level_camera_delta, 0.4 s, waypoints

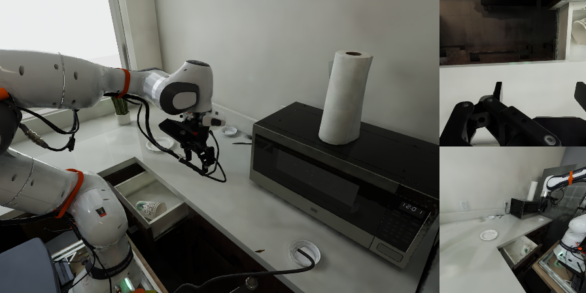R -78 521 698, -5 100 -5, -67 0 74, 88. Camera 751, 0 53 85, 100 0 0

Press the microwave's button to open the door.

R619490544544492504501
